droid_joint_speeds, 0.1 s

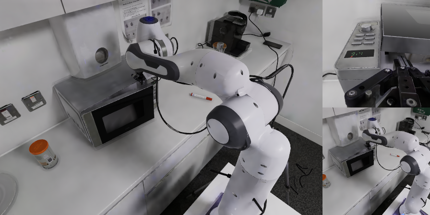R joints 6 4 -16 -98 3 115 -6, 635 -96 253, 23 -2 -97, 8 100 0, 0. Camera -2 398 856, 51 -50 -70, -70 -71 -1

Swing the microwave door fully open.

[-0.01, 0.01, 0.00, -0.02, 0.01, 0.03, -0.02, 1.00]
